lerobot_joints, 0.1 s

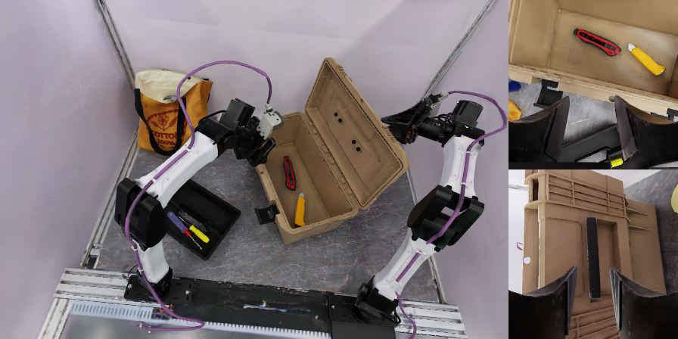R joints -24 121 120 -46 -71 30, 482 -336 318, 58 79 -21, 7 -31 -95, 43. L joints -29 103 99 -42 16 18, 390 40 242, 45 -57 -69, -80 -59 -3, 58. Camera -144 30 953, 55 3 -84, 9 -100 3
{"right_j1.pos": -24.3, "right_j2.pos": 120.7, "right_j3.pos": 120.0, "right_j4.pos": -46.5, "right_j5.pos": -71.4, "right_j6.pos": 30.2, "right_grip.pos": 52, "left_j1.pos": -29.3, "left_j2.pos": 102.6, "left_j3.pos": 99.0, "left_j4.pos": -42.4, "left_j5.pos": 16.4, "left_j6.pos": 18.2, "left_grip.pos": 70}

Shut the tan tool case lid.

{"right_j1.pos": -23.1, "right_j2.pos": 119.0, "right_j3.pos": 117.5, "right_j4.pos": -42.7, "right_j5.pos": -70.1, "right_j6.pos": 31.0, "right_grip.pos": 51, "left_j1.pos": -17.6, "left_j2.pos": 95.9, "left_j3.pos": 82.0, "left_j4.pos": -26.2, "left_j5.pos": 32.9, "left_j6.pos": 22.9, "left_grip.pos": 71}
